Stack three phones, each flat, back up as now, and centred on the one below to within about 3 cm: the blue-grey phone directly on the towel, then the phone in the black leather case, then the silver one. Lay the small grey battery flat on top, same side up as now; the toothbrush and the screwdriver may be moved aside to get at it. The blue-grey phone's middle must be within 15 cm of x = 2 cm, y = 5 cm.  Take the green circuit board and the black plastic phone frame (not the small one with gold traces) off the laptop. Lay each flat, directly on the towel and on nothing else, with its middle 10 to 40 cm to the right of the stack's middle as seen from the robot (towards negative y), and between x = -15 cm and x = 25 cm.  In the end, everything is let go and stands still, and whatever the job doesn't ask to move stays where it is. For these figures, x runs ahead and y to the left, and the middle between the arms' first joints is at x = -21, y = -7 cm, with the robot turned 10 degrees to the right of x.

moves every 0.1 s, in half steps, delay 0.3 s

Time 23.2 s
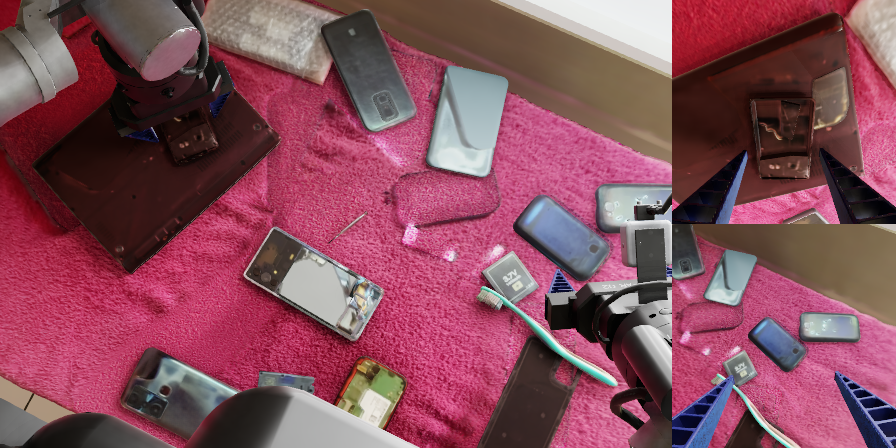C576 R574754300495578562600500508103e602665207 L457774347500600501591500541073e412683306

L498502501500500500483
L500482500500500500483
L500464500500500500483
L501452502
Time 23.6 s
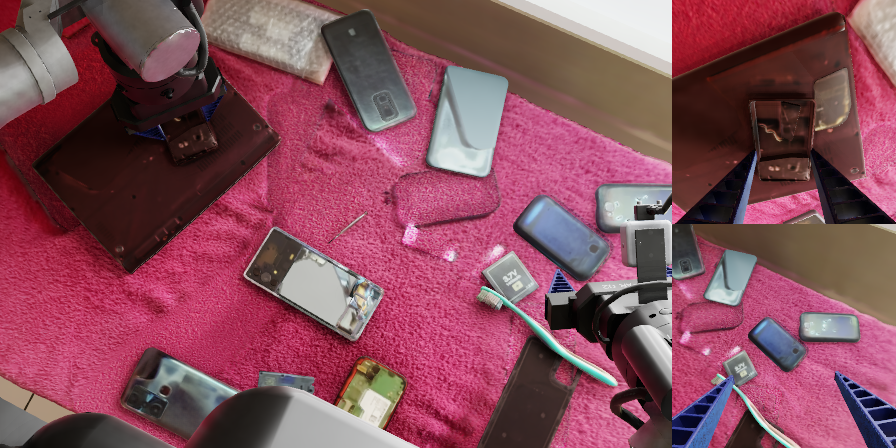C576 R574754300495578562600500508103e602665207 L457774347500600501591500541054e412683306

L502450501
L502470501
L502488501
hold
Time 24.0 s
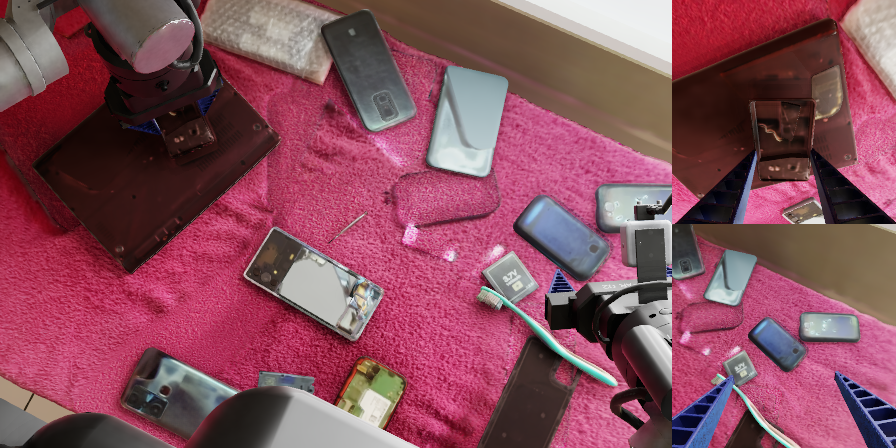C576 R574754300495578562600500508103e602665207 L456766347500600500591500541054e410680306

hold
L518496490
L536494481
L573492464
L596492452500504500490
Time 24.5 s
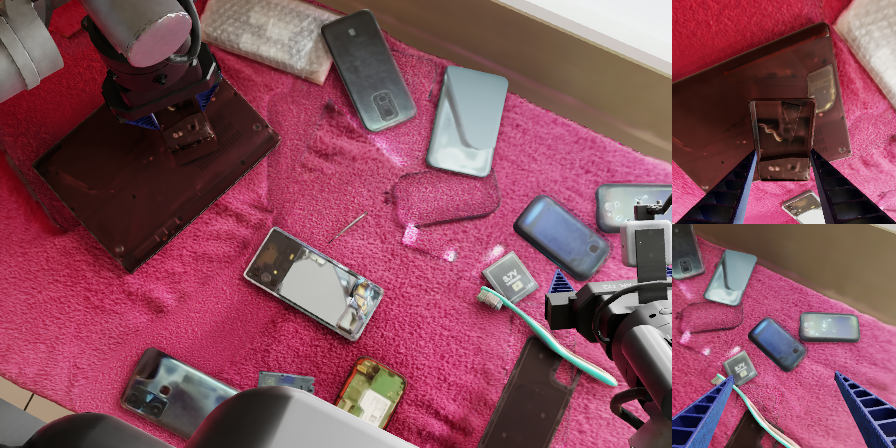C576 R574754300495578562600500508103e602665207 L457765347500600501591500542054e411680307

L617494444499508498490
L617496444500506500490
L618500442500506500490
L618502442500506500490
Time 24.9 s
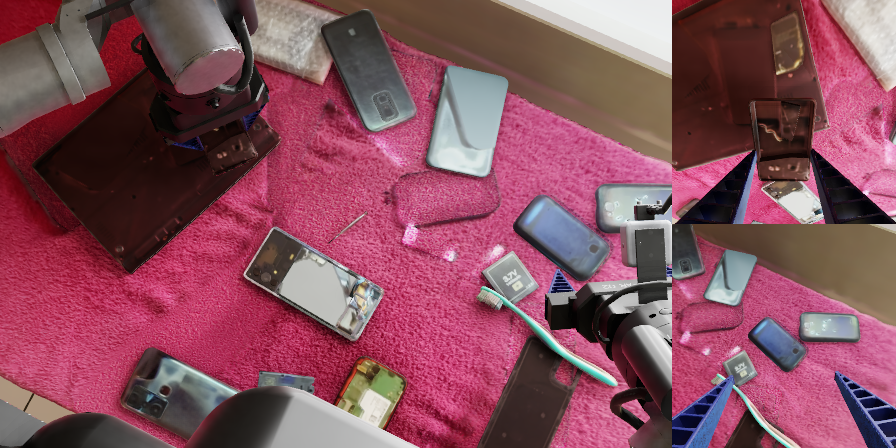C576 R574754300495578562600500508103e602665207 L475764338500600500592500540054e420682308

L616504442e599524489
L615502445501504502490e604518484
L614512443500504500490
L612524448502504499490
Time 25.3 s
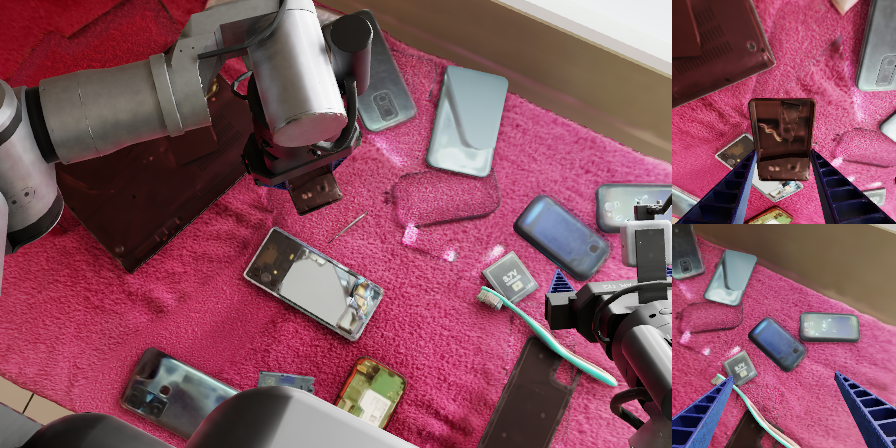C576 R574754300495578562600500508103e602665207 L500764325500600500593500538054e438686307

L582550461
L555566475501502502490
L519560492
L506544498
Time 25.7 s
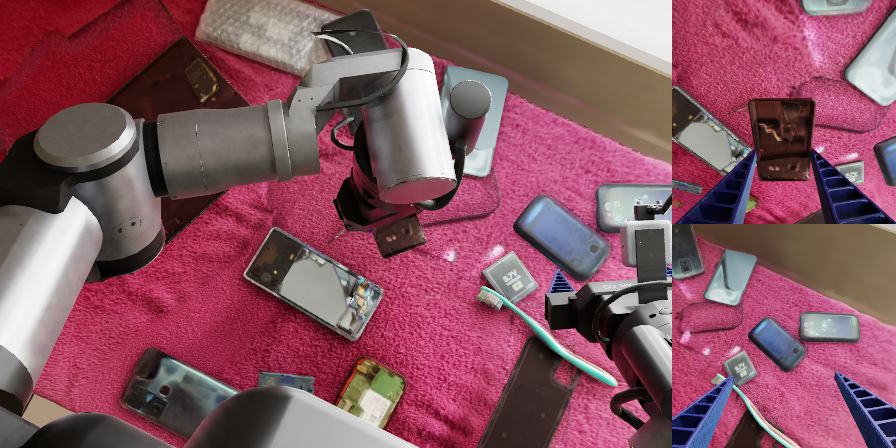C576 R574754300495578562600500508103e602665207 L523769314501600500594499535054e457690302

L497530505
L498522499
L498514501
L499512498
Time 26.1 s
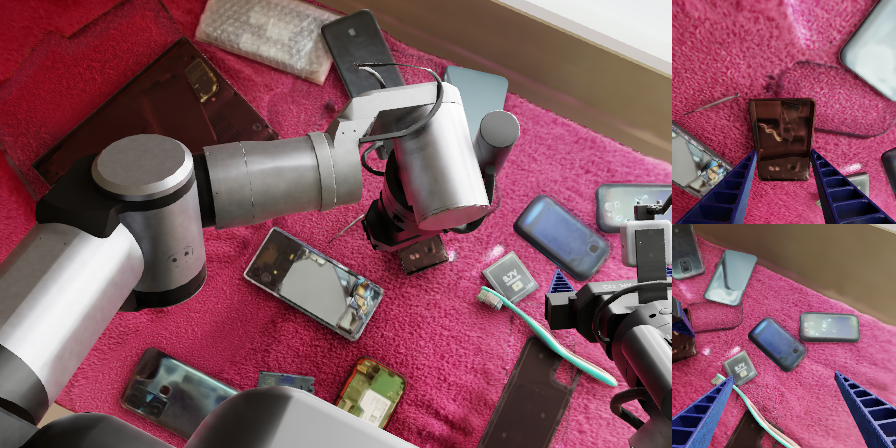C576 R574754300495578562600500508103e602665207 L525779313500600500594500535054e465692297

L500506500500500500514
L500504500500500500514
L500502500500500500511
Le498494507
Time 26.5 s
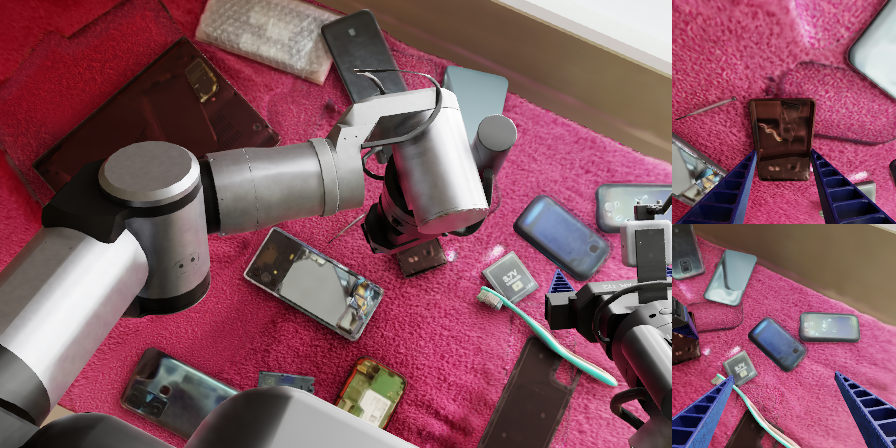C576 R574754300495578562600500508103e602665207 L525781313500600500594500535056e465692296

Le498494507
L497500505
hold
hold
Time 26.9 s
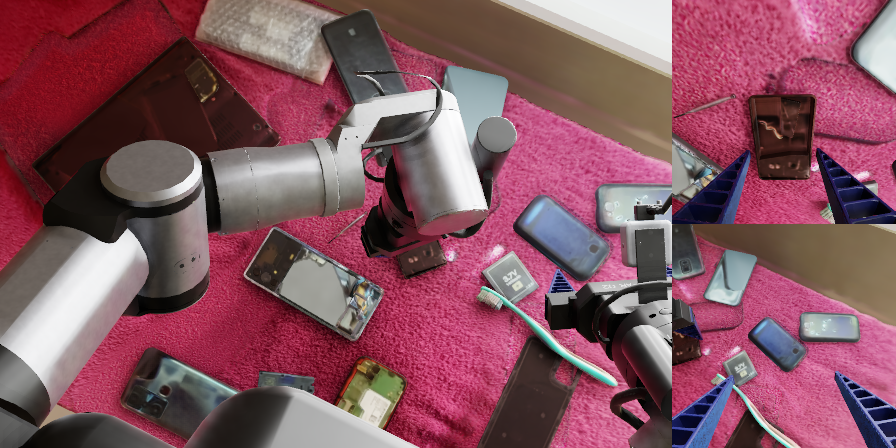C576 R574754300495578562600500508103e602665207 L525781313500600500594500535067e465692297

hold
hold
hold
hold
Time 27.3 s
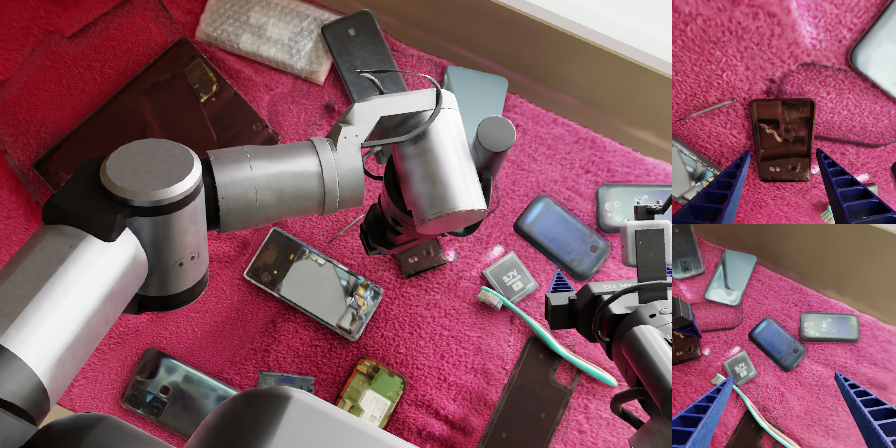C576 R574754300495578562600500508103e602665207 L525782313499600500594501535067e465692297

L501480502
L501460504
L493444540513508502500
L484438574523514508500
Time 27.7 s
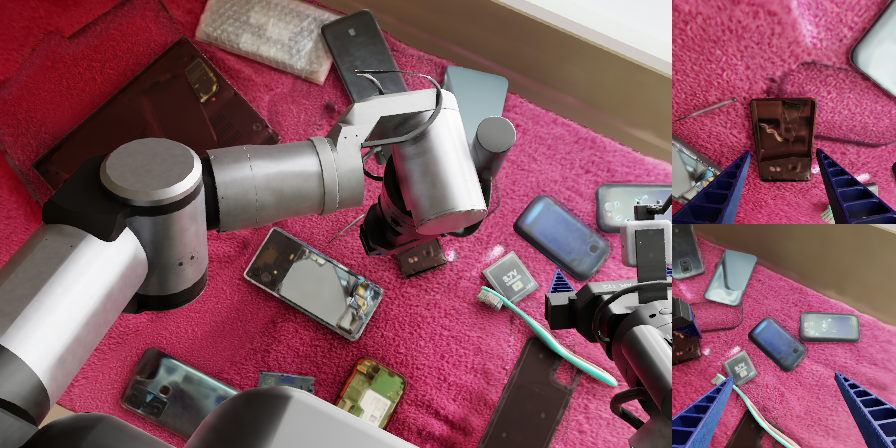C576 R574754300495578562600500508103e602665207 L525780313499600500594501535067e465690298

L475460606534518511529
L473482621538522509529
L469496626540522509517
L468498629542522508500
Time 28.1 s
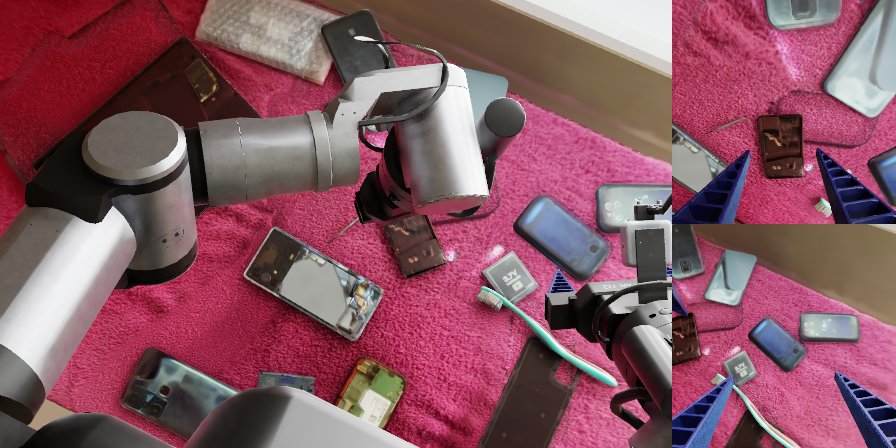C576 R574754300495578562600500508103e602665207 L522770327496599516596500527078e463686302

L469504620540520507500
L469508614537518506500
L477520576525512505500
L482528543513506502500
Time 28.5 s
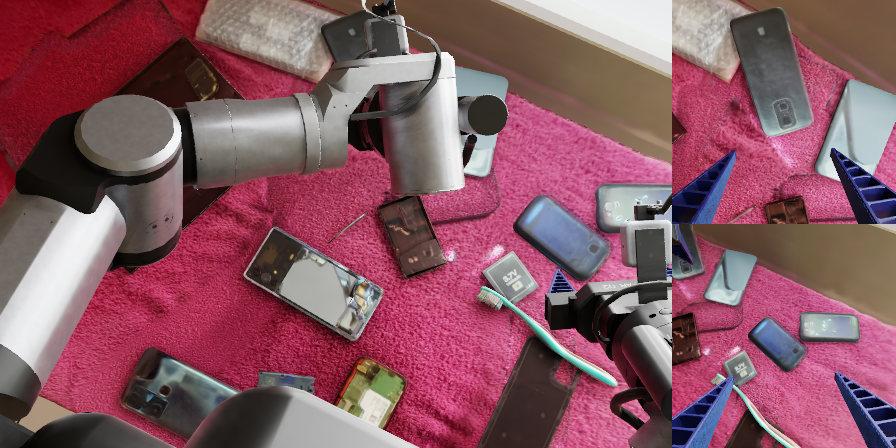C576 R574754300495578562600500508103e602665207 L517769353496589545599499510095e461684304

L494520514506504500500
L493508504
hold
hold
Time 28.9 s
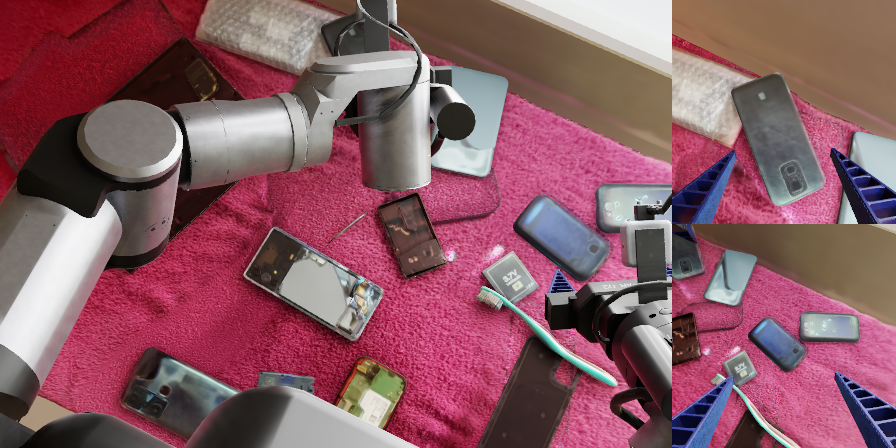C576 R574754300495578562600500508103e602665207 L513773364498583556600499504095e460686303

hold
L500516500502494501495
L500530500504490501495
L499534498502492501500
L494530502
L496522501
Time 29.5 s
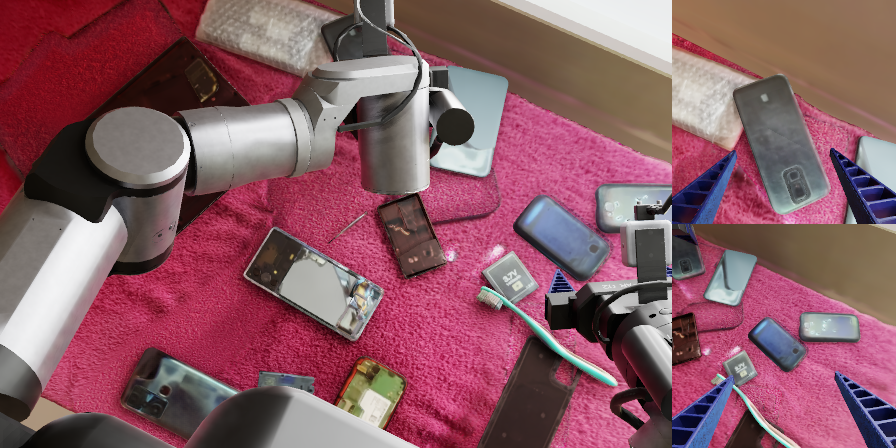C576 R574754300495578562600500508103e602665207 L514775364497582558600499507091e463687301

L496516499
L496510501
L498508499
L499506498500500500469
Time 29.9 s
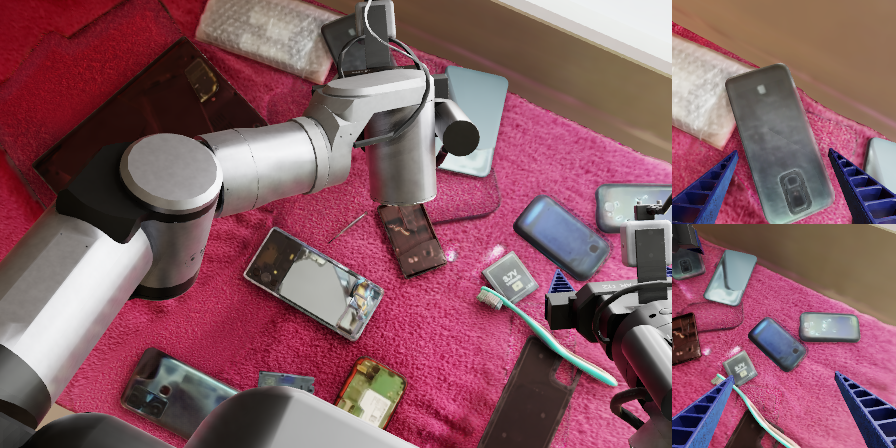C576 R574754300495578562600500508103e602665207 L514780364495581558600500509091e467689298

L499504498500500500469
L499502498500500500481
L498502499500500500484
L498484499500500500484
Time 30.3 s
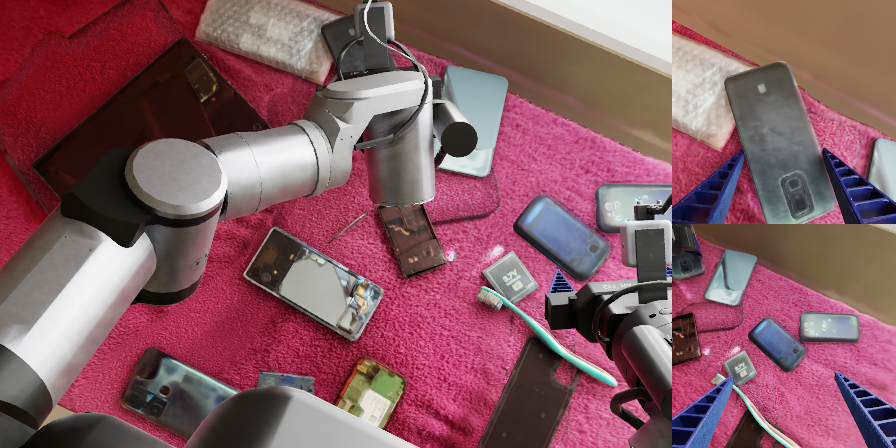C576 R574754300495578562600500508103e602665207 L514781365495581558600500509076e467690297

L499464498500500500484
L502452501
L509448502
L506468500
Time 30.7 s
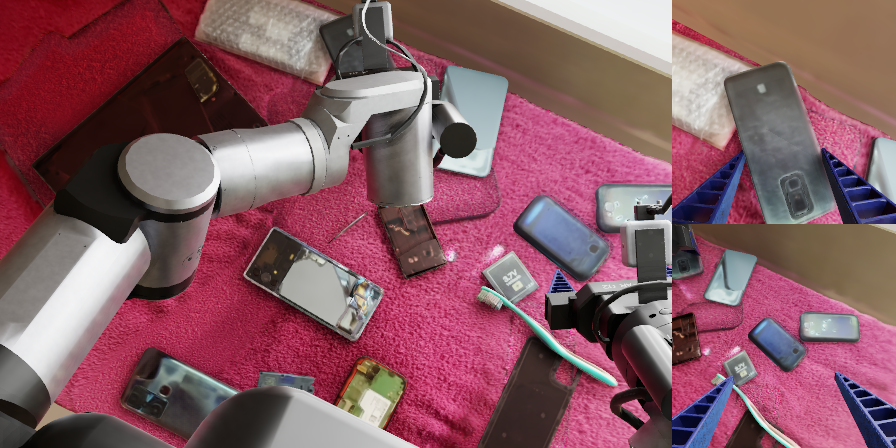C576 R574754300495578562600500508103e602665207 L512778364494581558600500509076e465689299

L506486500
L502496501
L501496502
L501496502
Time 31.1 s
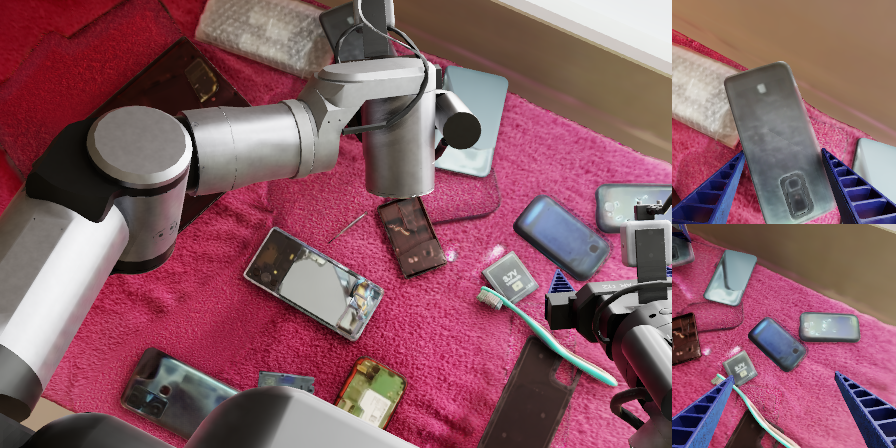C576 R574754300495578562600500508103e602665207 L514772364495581558600500508076e462686303

hold
hold
hold
hold
hold
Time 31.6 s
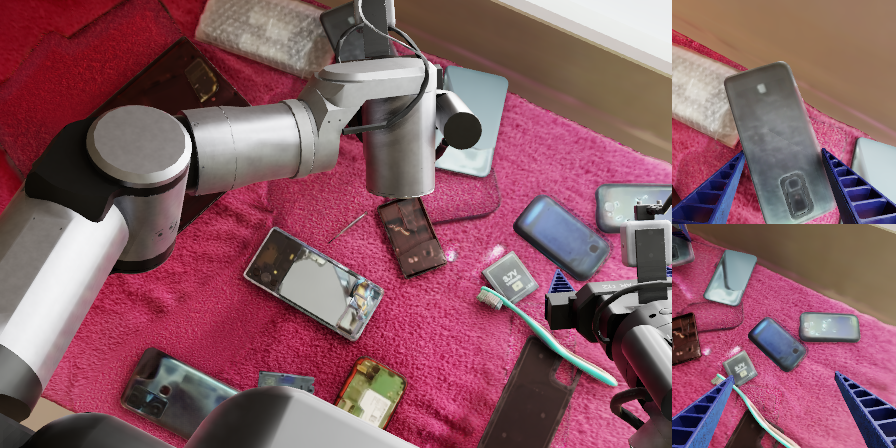C576 R574754300495578562600500508103e602665207 L514771364495581558600500509076e458686304

L490498482500512500490
L479496465500526500490
L460498430499548502490
L475500438498538501490
L466502422496548501490
L455496399498570501490
L430502377497580503490e346474494
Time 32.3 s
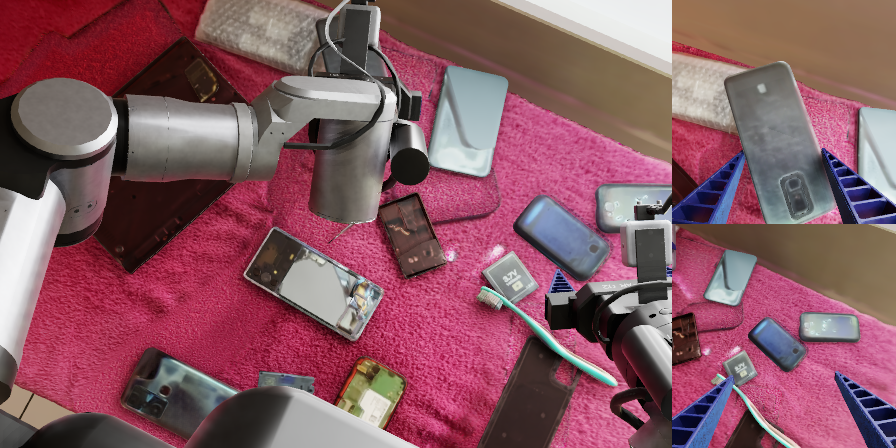C576 R574754300495578562600500508103e602665207 L507770355508581558599500486076e441684308

L438504364494582502490e358470480
L436502369496580499490
L434502371496580501490
L431504373496580501490
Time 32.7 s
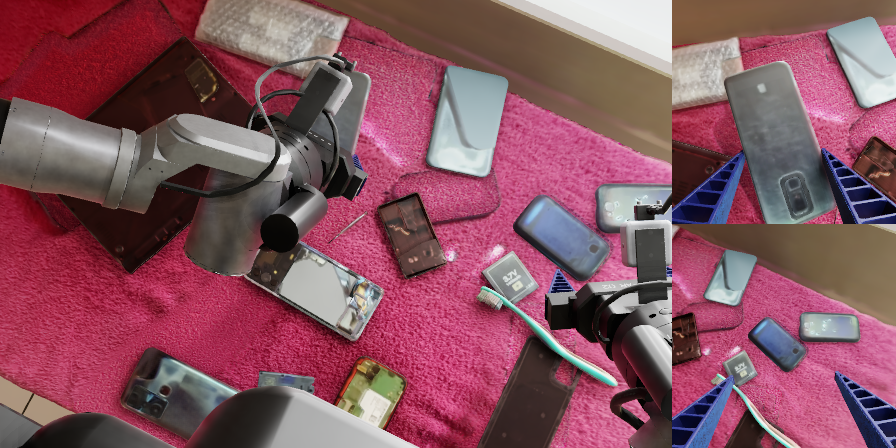C576 R574754300495578562600500508103e602665207 L496769334536582545577501436076e416677309

L433504374496580501490
L428506378497580503490
L432502378499580502490e474448489
L431500381499578502490e491452498
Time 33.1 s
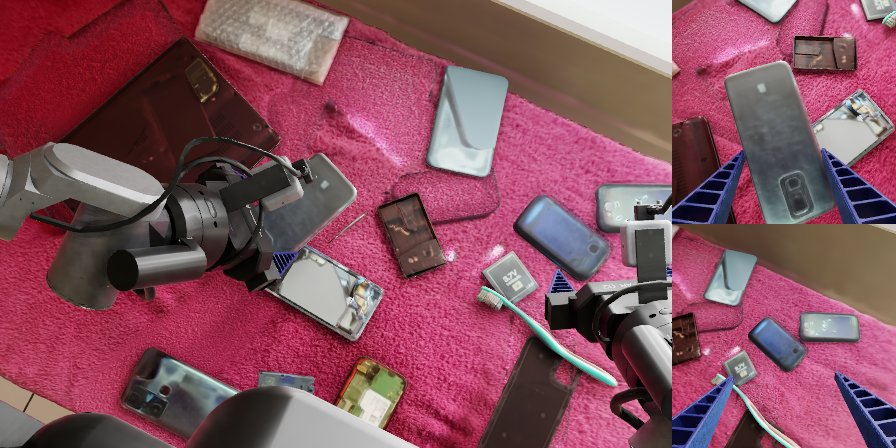C576 R574754300495578562600500508103e602665207 L483769309554583516527501404076e399666305

L432500378496578501490
L431502383498580501490
L434516390500574500490
L433530382500580500490
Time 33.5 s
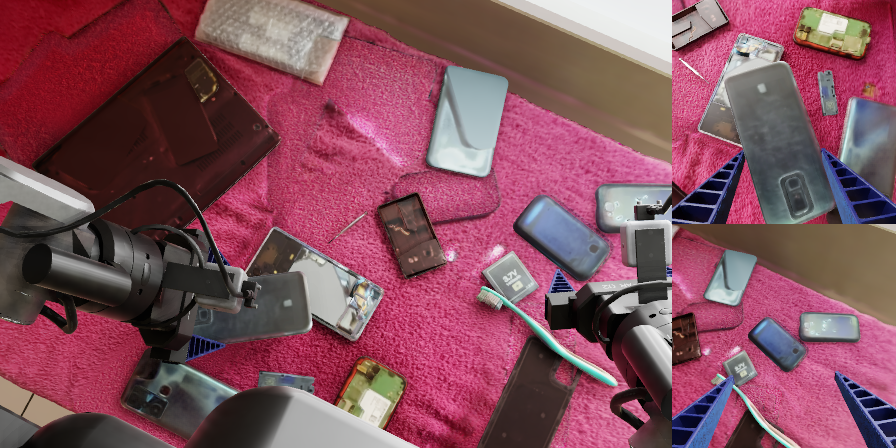C576 R574754300495578562600500508103e602665207 L469769285553584484470500405076e395657303

L444542398498564501490
L458548423496546501490e504550499
L479538465496516501490e496542493
L496524495
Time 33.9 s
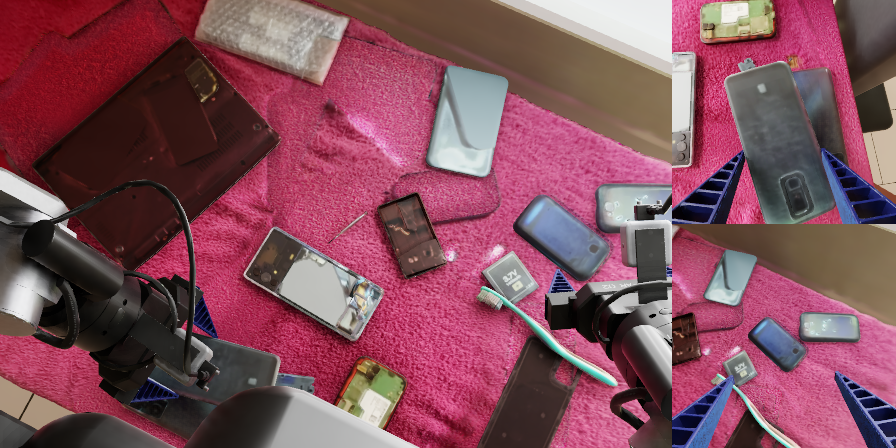C576 R574754300495578562600500508103e602665207 L460773270542584466436502424076e396657304

L499514498
L501510498
L501506496498500501514e486514488
L501504496500500500514e483514484
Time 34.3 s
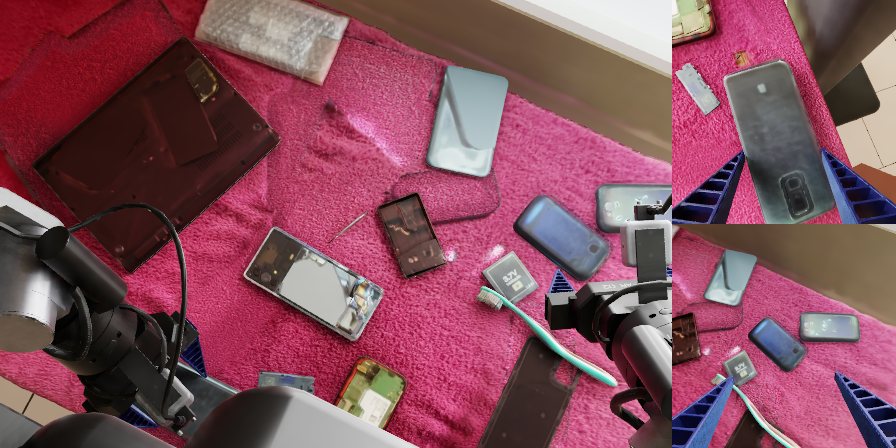C576 R574754300495578562600500508103e602665207 L457779266539584462430500428076e395663303

L499502498500498500511
L499500496
hold
hold
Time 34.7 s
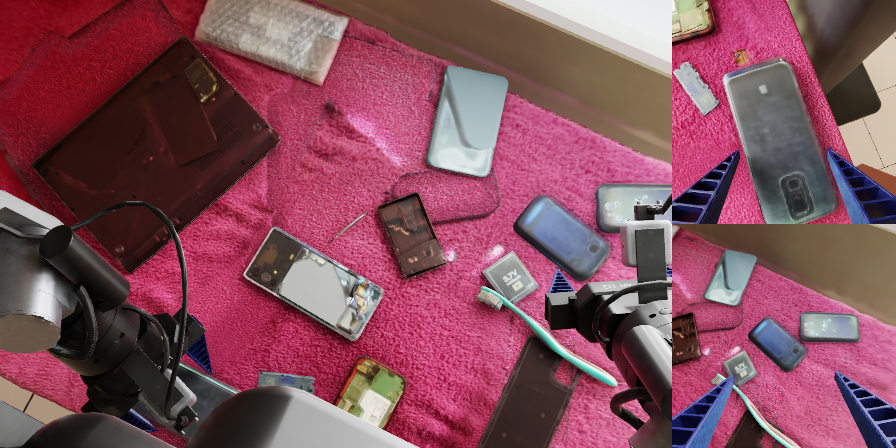C576 R574754300495578562600500508103e602665207 L458780266539584462430500428088e394665302

hold
R489504518500502500500 L498480499498496501500
R477510536 L498458501500492500500
R453516573502504501500 L477448540502468501500
R441522597502508499500 L455448572503448503500
R427524612500508500500 L435458597504436507500e442422440
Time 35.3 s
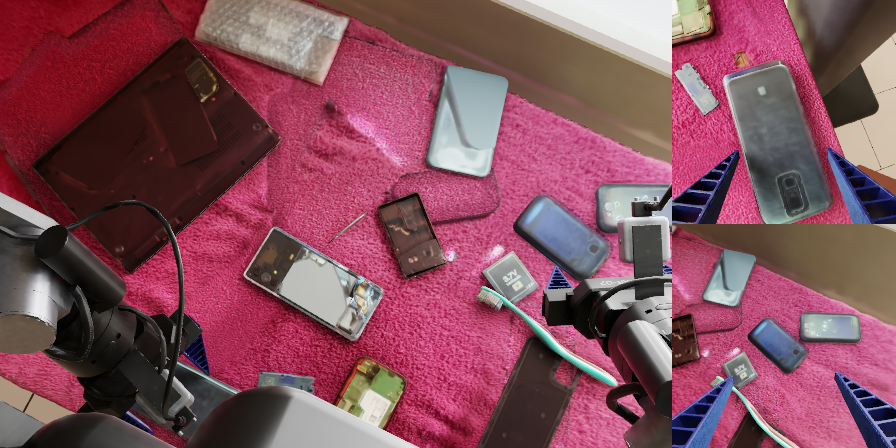C576 R571755303496579562600500507103e600668212 L457776266540584463433500426088e391660299

R431524612500508500500 L432462602502432508500e456430442
R432526614500510500500 L426466610503430510500
R431528612500510500500 L425466612503430510500
R436538607500508500500 L428468607503434510500
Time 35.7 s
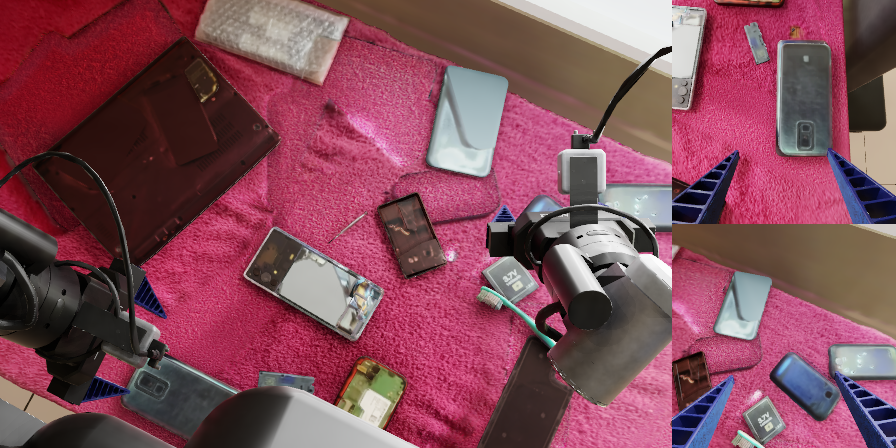C576 R558760324499578562600500502103e589679230 L446766284548586484471499404088e382647290

R444548598499508498500 L431468604503438510500
R470552559499508498500 L451474581502454506500
R489550526 L467482556501470504500
R506532505 L483492528501486502500
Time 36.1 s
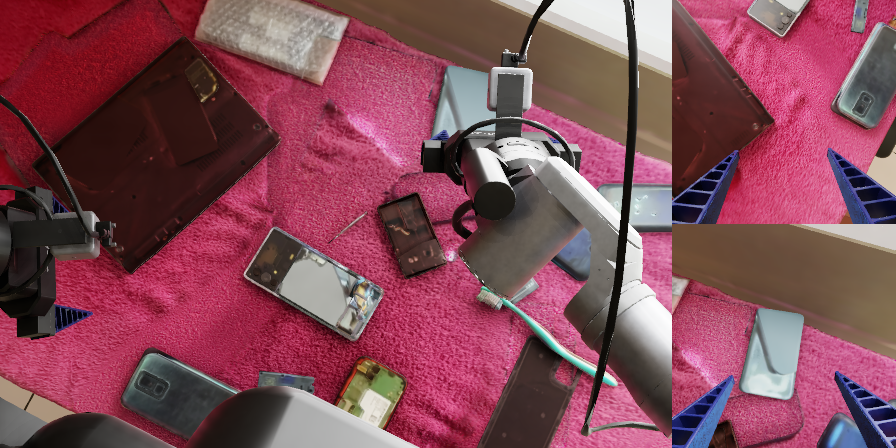C576 R543768346502578562600500496103e570685248 L431759305543590508520499402088e379636283

R499512498 L495496512
hold
hold
hold
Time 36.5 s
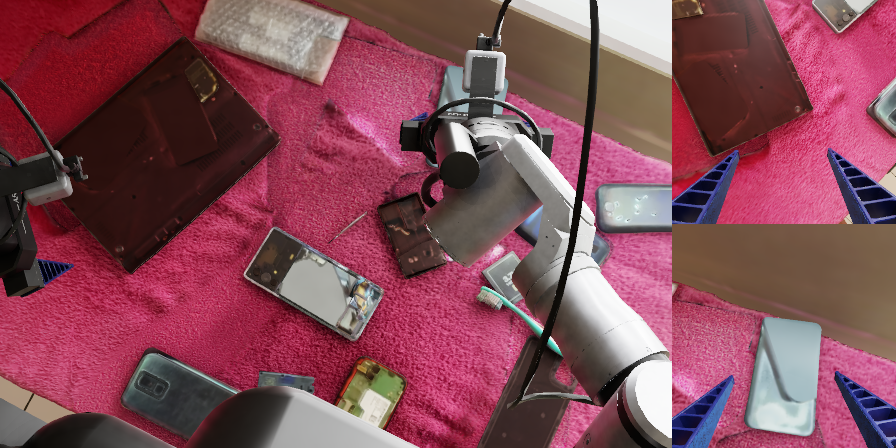C576 R542774350504578562600500494103e560688253 L427757312540590514533500405088e378633281

hold
R501516502
R501530504500498500500
R500534500
R502532499
R500524500
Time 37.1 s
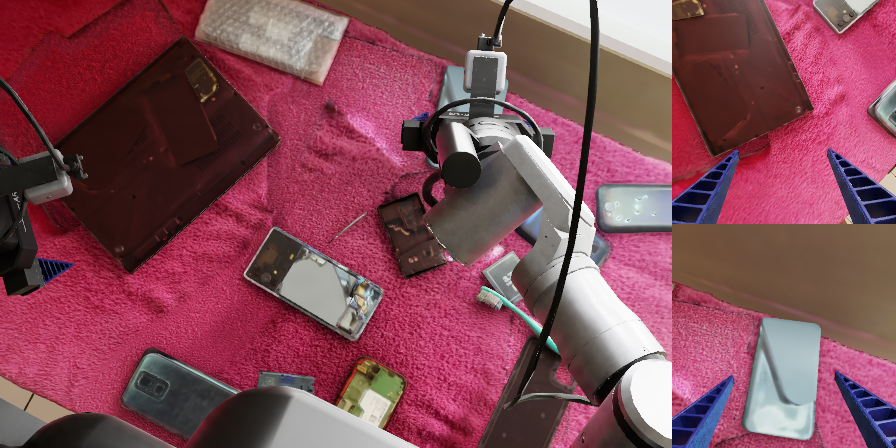C576 R542777350503578562600500495103e558689253 L427757312540590514533500405088e378633281

R498516499
R498510499
R496508499
R498506499500500500462
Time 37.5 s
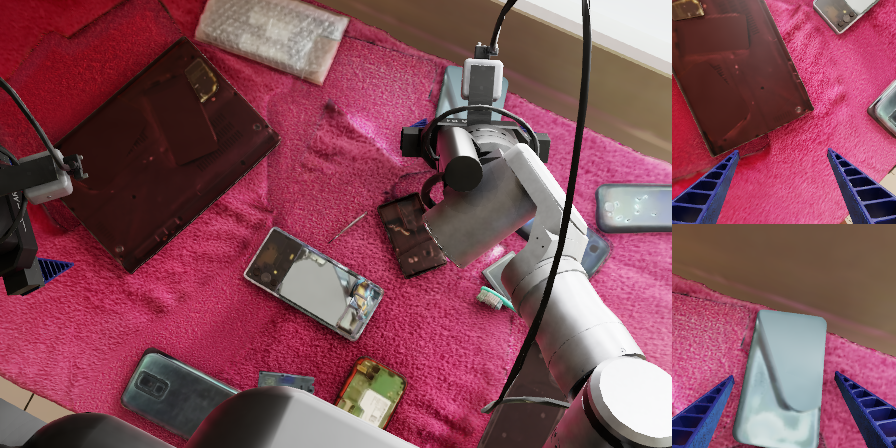C576 R543781350504578562600500495103e554691253 L427757312540590514533500405088e378633281

R498504499500500500462
R496502499500498500476
R498502499500498500484
R498482499500500500484
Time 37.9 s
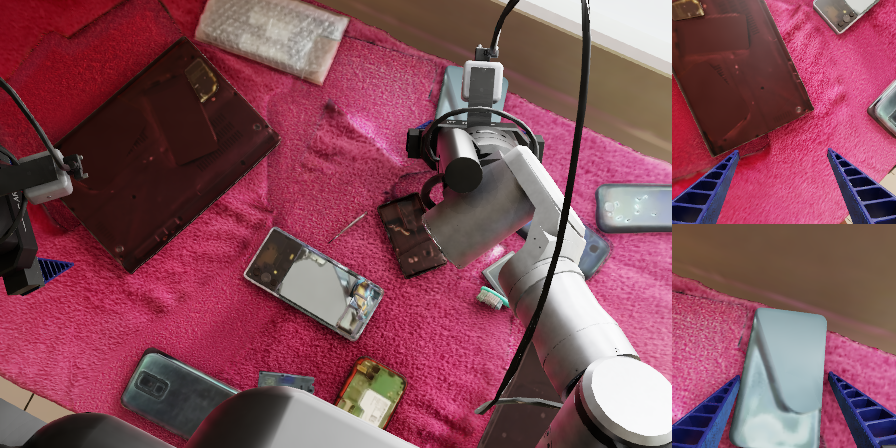C576 R542782350504578562600500494083e553691253 L427757312540590514533500405088e378633281

R498464499500500500484
R497450503
R495446506e533468505
R495466506e519476507
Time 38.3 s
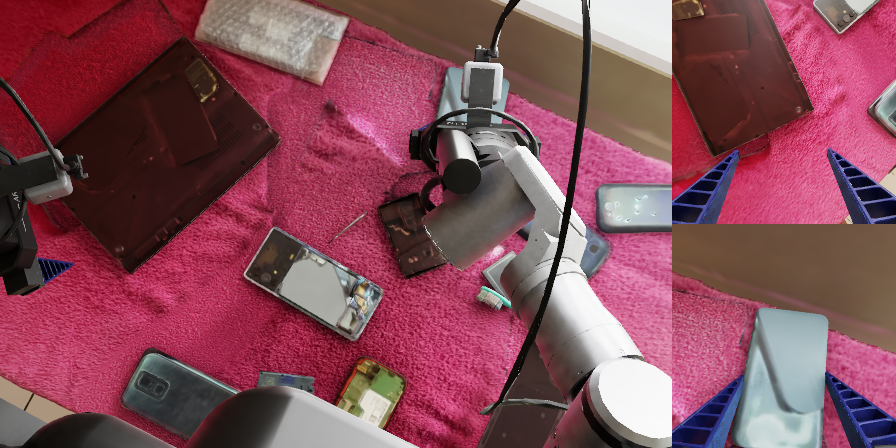C576 R543780350504579562600500494083e556690253 L427757312540590514533500405088e378633281

R499486504
hold
R499496502
R501496502
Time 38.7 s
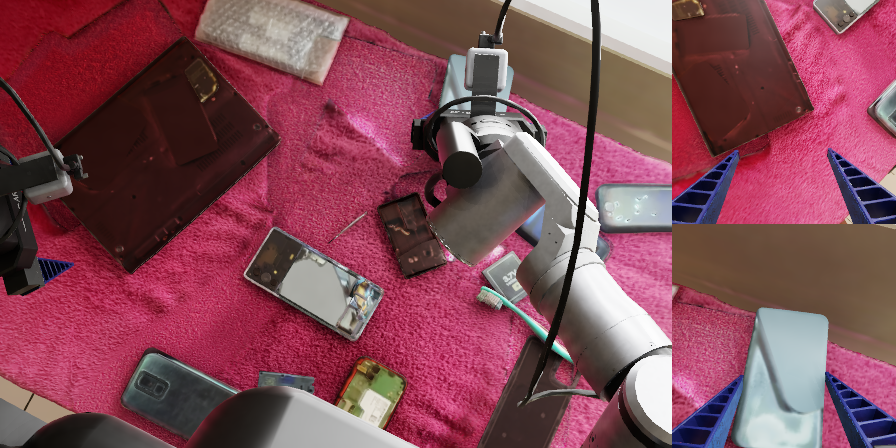C576 R542774350503578562600500495083e561686254 L427757312540590514533500405088e378633281

R501496502
hold
hold
hold
hold
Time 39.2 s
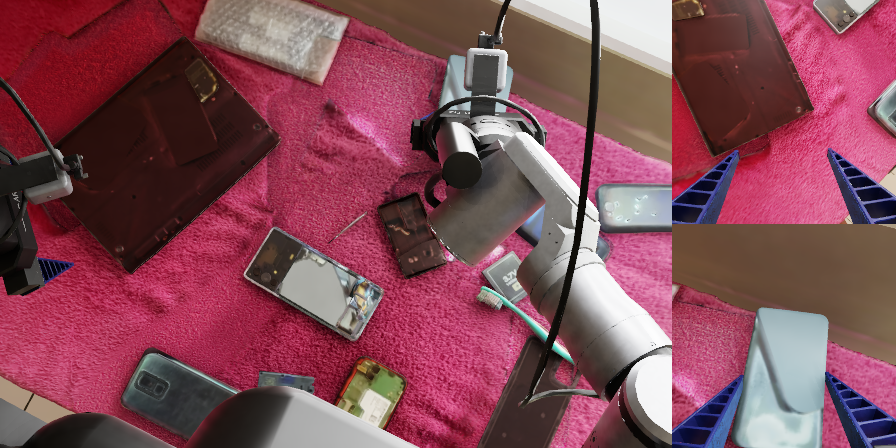C576 R542773350503578562600500495083e562686253 L427757312540590514533500405088e378633281

R485496484500492500490
R470494469500486500490
R439492437498474501490
R416488415498462501490
R401490400499456502490
R398492397501456502490
R399496394500456500490
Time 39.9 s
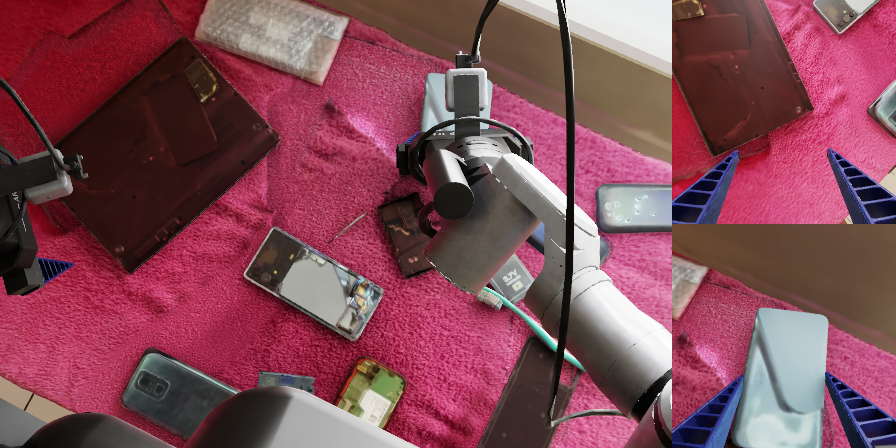C576 R532771339493578562599499513083e569686249 L427757312540590514533500405088e378633281

R399498394498454501490
R399498394498454501490
R400498396501456502490
R400498396501456502490
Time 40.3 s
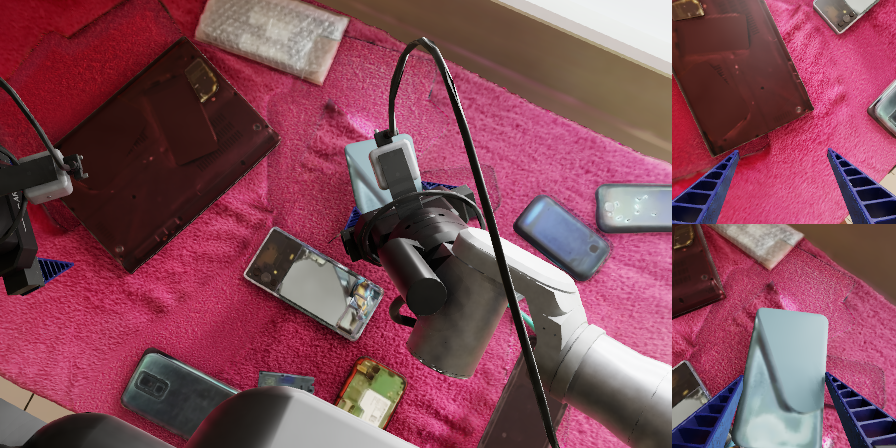C576 R512769318474578556590499543083e576685244 L427757312540590514533500405088e378633281

R403500393498456501490
R399498394498454501490
R400496396501454502490
R402498396501456502490
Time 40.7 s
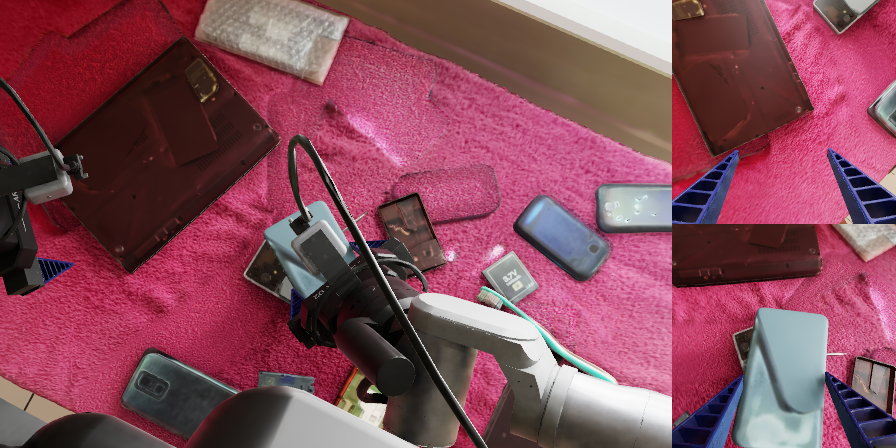C576 R492769297457579545572499570083e576686243 L427757312540590514533500405088e378633281

R399498392499456502490
R411510406498460501490
R423524417500464500490
R453534447500478500490
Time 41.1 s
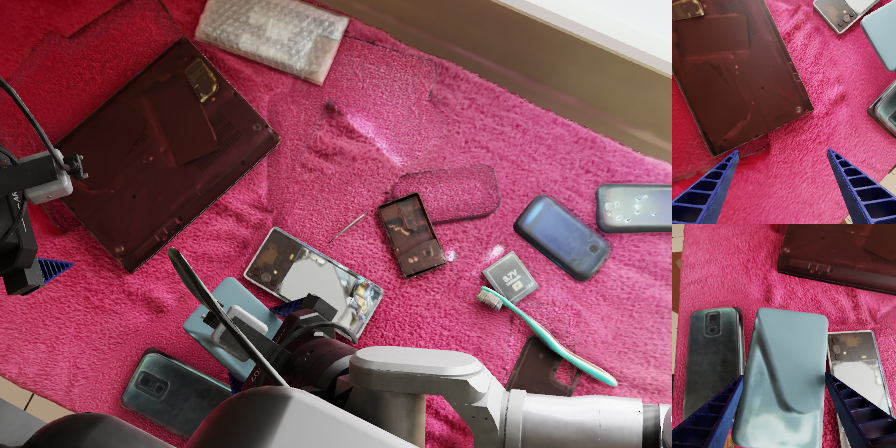C576 R472768276445578529546500589083e570688247 L427757312540590514533500405088e378633281

R475538472498490501490
R493532492e492530479
R494522495e498530478
R496512499
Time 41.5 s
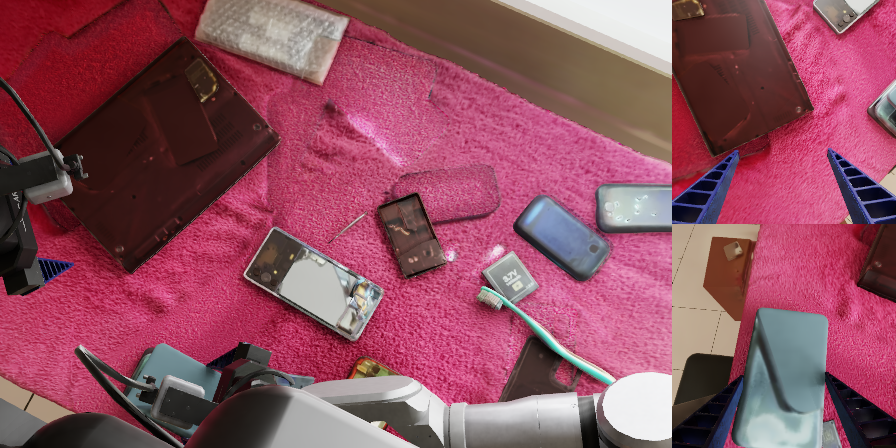C576 R462775265441579519530500595083e562692249 L427757312540590514533500405088e378633281

R496508501
R496504499501500502514
R496502499501500502514
R498502499500500500511
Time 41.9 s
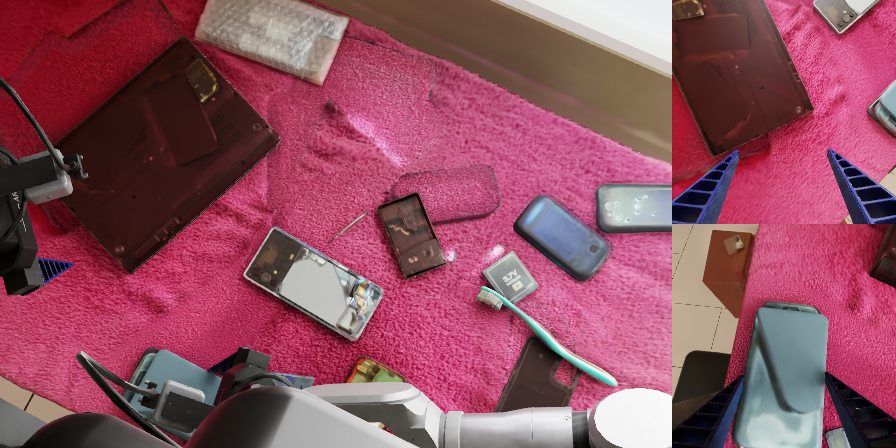C576 R462778264441579518529500596083e562695246 L427757312540590514533500405088e378633281

Re501510489
Re501510489
hold
hold
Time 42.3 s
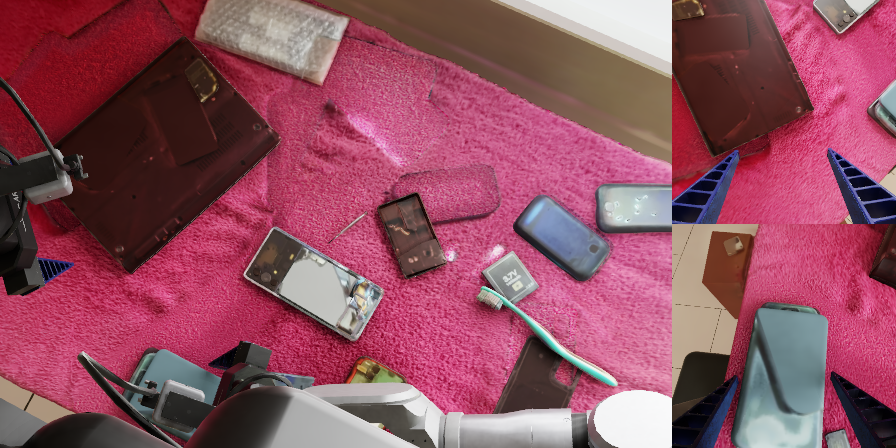C576 R461778264441578518529499596095e562696246 L427757312540590514533500405088e378633281

hold
hold
R502480501
R505460503
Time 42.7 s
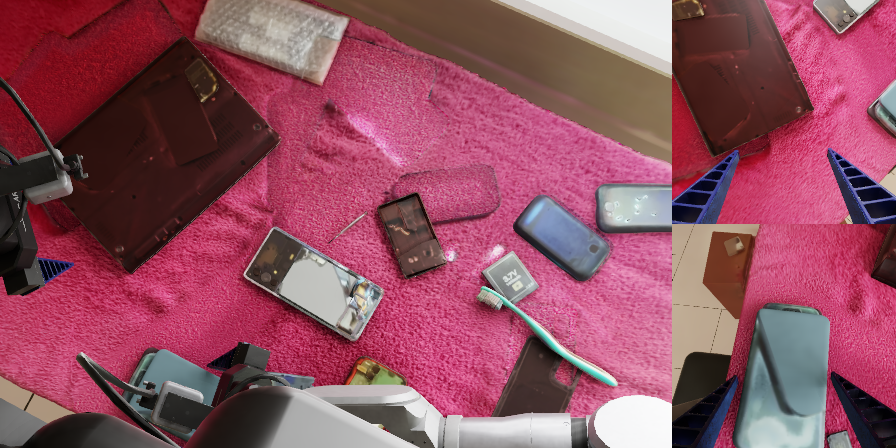C576 R461778264441578518529500596095e562696245 L427757312540590514533500405088e378633281

R537446520500528500500
R575446534500554500500
R597466538500568500500
R602484542500572500500
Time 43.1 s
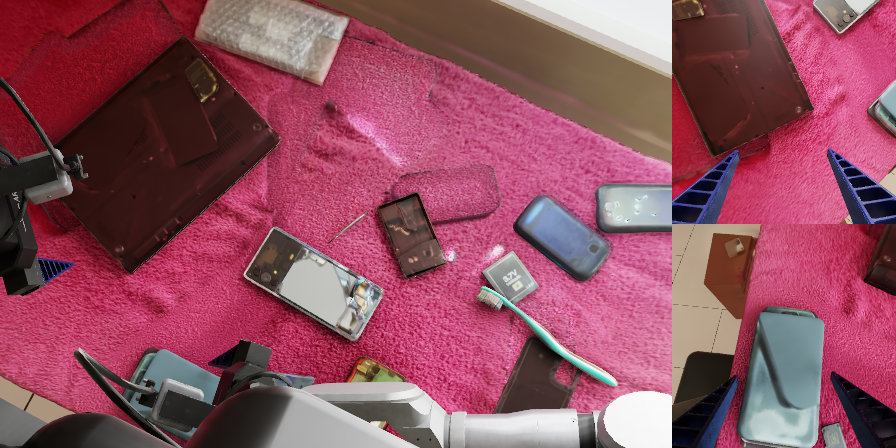C576 R465772267443579523538500593095e565696243 L427757312540590514533500405088e378633281

R611498542498576501471
R613498543498578501471
R613500543498576501482
R612500548498576501500
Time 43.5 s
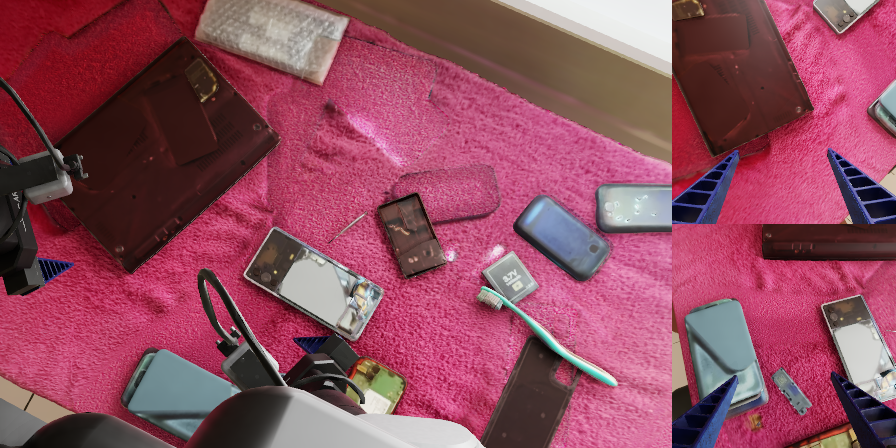C576 R487768276464579549580499560084e573701230 L427757312540590514533500405088e378633281

R616502547498578501500
R614500547500578500500
R614500547500578500500
R614500547498578501500
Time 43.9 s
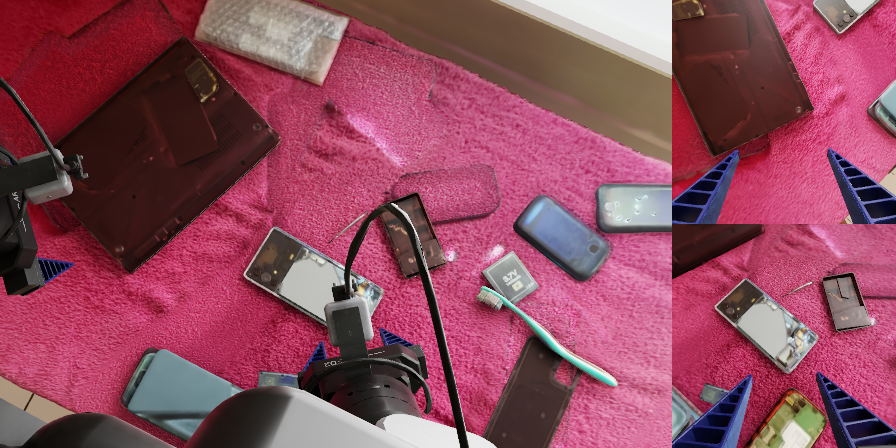C576 R512768286495580560600500507066e573706222 L427757312540590514533500405088e378633281

R616502547498578501500
R616504547498578501500
R611518542498574501500
R602530540498568501500
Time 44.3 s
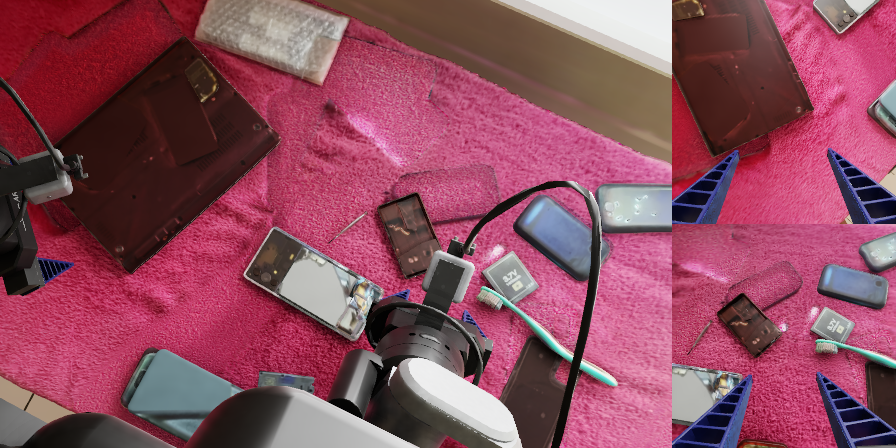C576 R536768295528581552588501452066e568709223 L427757312540590514533500405088e378633281

R563542523498542501500
R526544511500516500500
R504528501
R499510498
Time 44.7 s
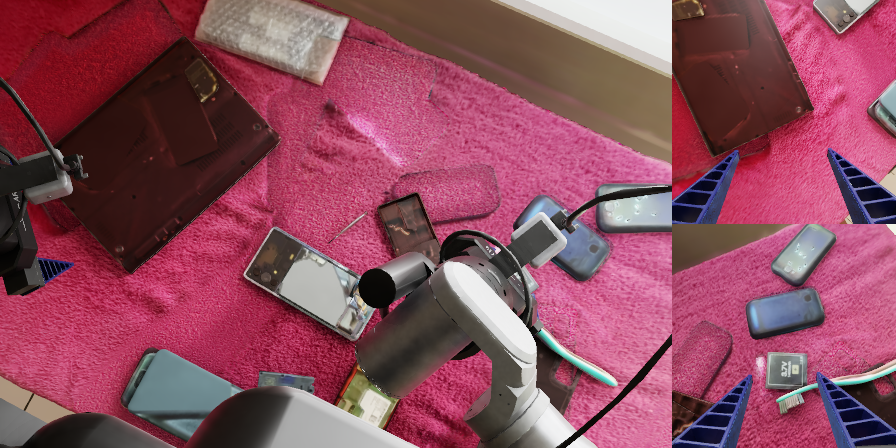C576 R555774303547581534558500419066e562709228 L427757312540590514533500405088e378633281

hold
hold
hold
hold
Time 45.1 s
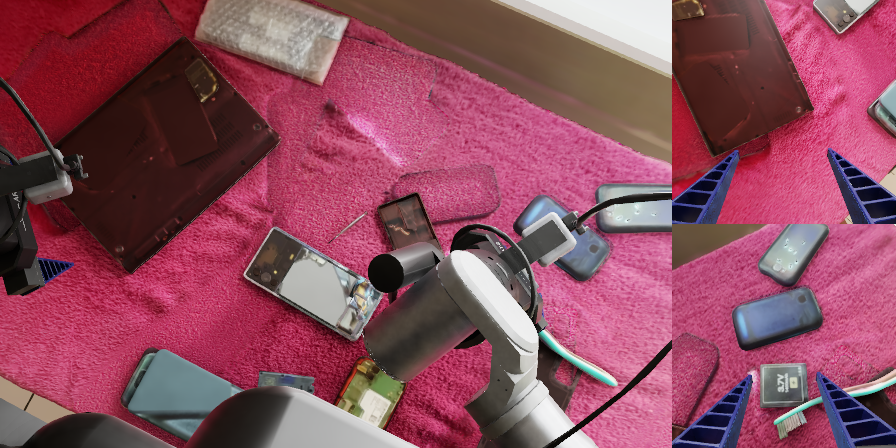C576 R556777303548581533557500418066e560710229 L427757312540590514533500405088e378633281

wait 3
R498514501
R496526501500498500500
R499526498
R501520498
R499514498
